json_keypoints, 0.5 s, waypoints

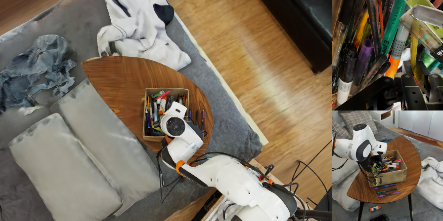R 526 -108 58, 27 -15 -95, 49 87 0, 7. Camera 298 149 1503, 17 -19 -97, -74 -67 0
{"arm": {"points": [493.2, -89.8, 172.1, 519.1, -119.6, 58.0, 532.2, -96.4, 58.0]}}

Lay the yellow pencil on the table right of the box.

{"arm": {"points": [511.9, -100.8, 199.3, 538.0, -127.6, 84.8, 547.8, -110.2, 84.7]}}
